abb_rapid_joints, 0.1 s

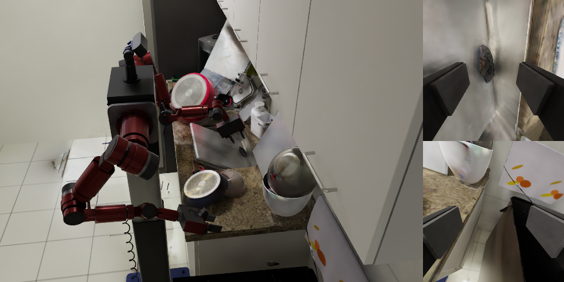R joints 52 -91 77 115 -49 -15 -154, 285 -432 282, 92 1 -40, 14 -95 29, 77. L joints -105 -110 95 -78 25 68 -97, 545 368 136, 46 4 -88, 88 -7 46, 56. Camera 109 -1553 1459, 12 82 -56, 99 -14 0
T_ROB_R: MoveAbsJ [51.7,-90.7,77.4,115.0,-49.5,-14.7,-154.0], vmax, fine, tool0;
T_ROB_R: g_MoveTo 77.4;
T_ROB_L: MoveAbsJ [-105.4,-110.1,94.8,-77.6,25.1,68.4,-96.6], vmax, fine, tool0;
T_ROB_L: g_MoveTo 56.3;

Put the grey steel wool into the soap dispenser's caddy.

T_ROB_L: MoveAbsJ [-105.9,-109.8,94.1,-76.9,23.9,68.3,-96.8], vmax, fine, tool0;
T_ROB_L: g_MoveTo 56.1;
